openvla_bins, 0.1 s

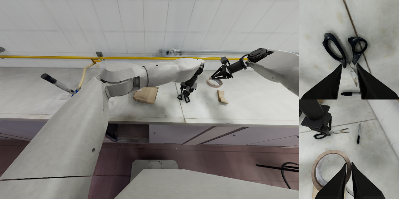R 466 -163 611, -62 33 71, 25 -77 58, 14. L 268 -54 643, 0 59 81, -90 -35 25, 39. Base. Head 0 52. Camera 497, 0 -60 -80

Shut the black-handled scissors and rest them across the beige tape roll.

128 128 128 128 128 128 0 128 128 128 128 128 128 84 128 128 128 128 128
